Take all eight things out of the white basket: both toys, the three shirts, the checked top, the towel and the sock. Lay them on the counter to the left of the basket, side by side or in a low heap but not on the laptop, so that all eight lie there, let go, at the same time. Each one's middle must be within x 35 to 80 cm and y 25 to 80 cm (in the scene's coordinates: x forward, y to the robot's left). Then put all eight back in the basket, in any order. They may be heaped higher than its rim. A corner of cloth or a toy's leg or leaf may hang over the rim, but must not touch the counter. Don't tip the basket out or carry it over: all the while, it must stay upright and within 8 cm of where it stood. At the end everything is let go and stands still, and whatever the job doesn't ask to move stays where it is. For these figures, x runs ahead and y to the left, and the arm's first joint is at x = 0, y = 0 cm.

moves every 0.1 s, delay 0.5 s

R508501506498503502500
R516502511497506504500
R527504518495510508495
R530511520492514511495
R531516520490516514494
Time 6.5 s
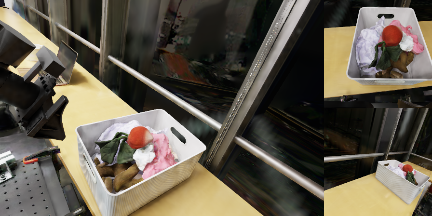C529 R452577335559566547562501422074

R528517518490517515500
R518516509491514513500
R513516505492513512500
R509515503492512512500
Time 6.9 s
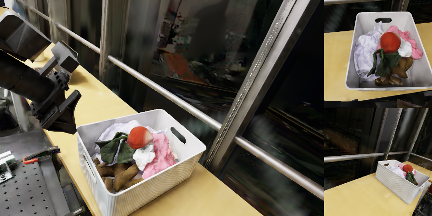C529 R460574341560568543557502418067

R510514505492511511500
R508517505492509511500
R503519501492508511494
R500518500492507510494
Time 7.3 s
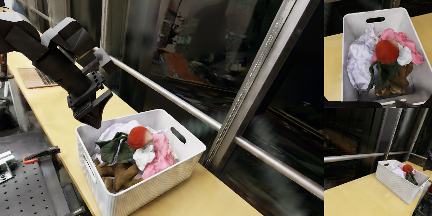C529 R470576349558574533547502412065

R499517499493506509500
R499516499494505508500
R499516499494505508500
R500516500494505508500
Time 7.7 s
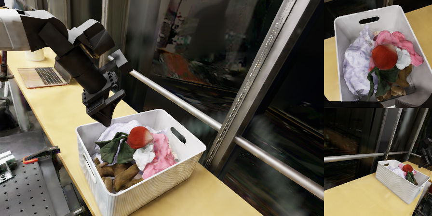C529 R477576353556579526538503408060

R501516500494504508500
R498517497494503507500
R495517495494503506500
R493516493494502506500
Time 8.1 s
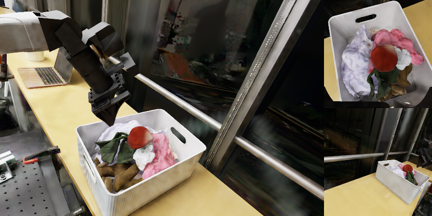C529 R479576354554581523535503406058

R495515495494502505500
R496514495495502505500
R497514496495502504500
R497513497496501504500
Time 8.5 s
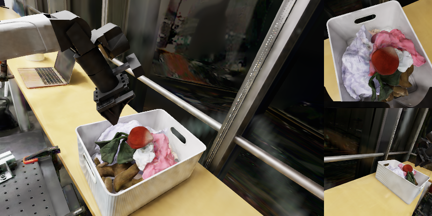C529 R480576356552583521533503405058

R498509498497501502500
R498505500
R499502501
R499502501
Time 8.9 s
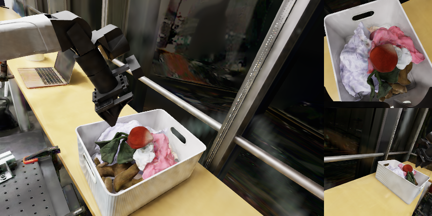C529 R479577355551584519532502405058

R499502500
hold
hold
hold
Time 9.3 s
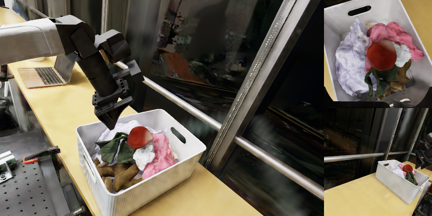C529 R479580354549586516530500405058

R501498501
R501498501
R501498501
R501498501
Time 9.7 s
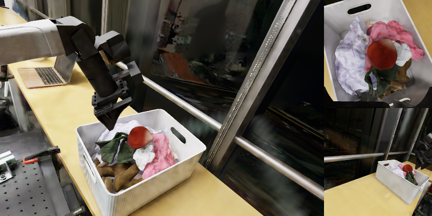C529 R479581354548586515530500405058

R509508507
R518518514501500498500
R523529518
R524534518
R520532515
R515520510
R512515508
R511513507
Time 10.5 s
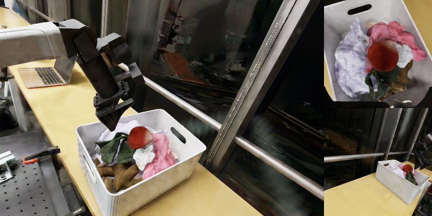C529 R481583356549586515530500405058

R509515506
R508513505
R507509504
R507509503
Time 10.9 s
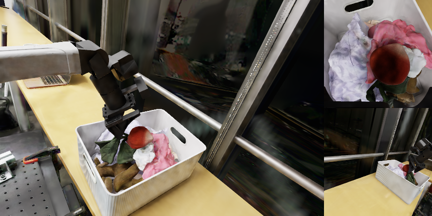C529 R485592359548586515530499405058

R506510503500500500500
R506513502
R505514502
R505514502
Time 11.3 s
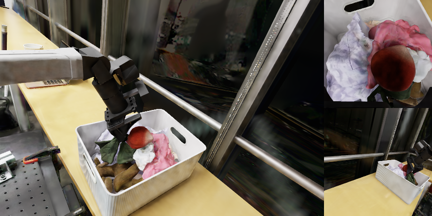C529 R487596361549586516530500405058

R504511501
R504509501
R503508501499499501460
R503508500499499502460
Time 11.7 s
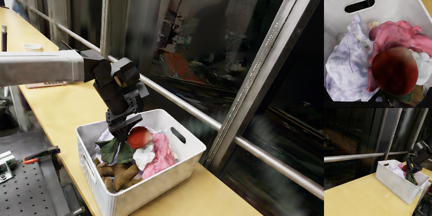C529 R487597361550585516530500405058

R503507500499499502460
R502506500500499502471
R501505500500499501472
R500505501500499501472
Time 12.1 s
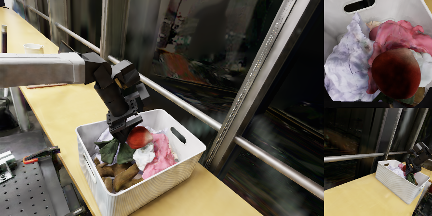C529 R488598362550585516530500405051

R500505501
R500505501
R500504501
R500504501
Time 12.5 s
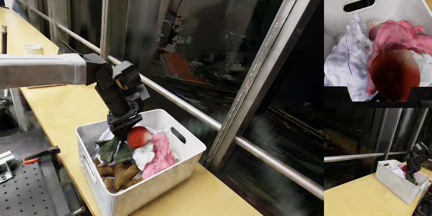C529 R488599362550585516530500405029

R500504500
R500504500
R500504500
R500504500
R499504500
R499504500
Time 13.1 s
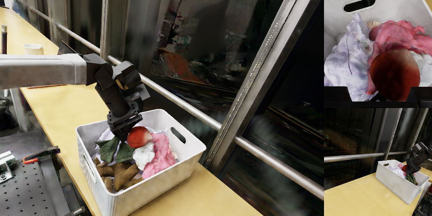C529 R489599362550585516531500405029

R499503500
R499503499
R499503499
R499503499
R499503499
R494489496500500499490
R490475493501500497490
R485456488502500494490
R479436484502500491490
R475416482503500488490
R480419485504500488490
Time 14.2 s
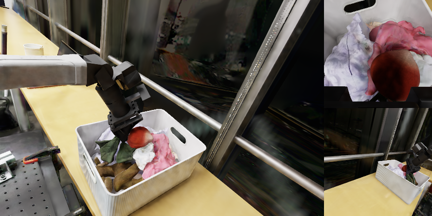C529 R489599362550585516531500405029

R487429490504500487490
R487420490505499484490
R490430490504500485490
R483419497503494481490
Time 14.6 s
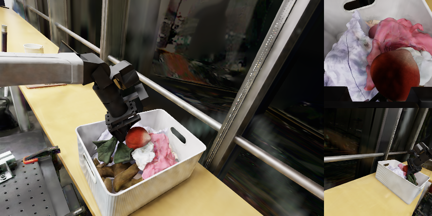C529 R485596360549586516531499405029

R486423498504495482490
R490430497504496483490
R486424500504493481490
R483427506501488479490
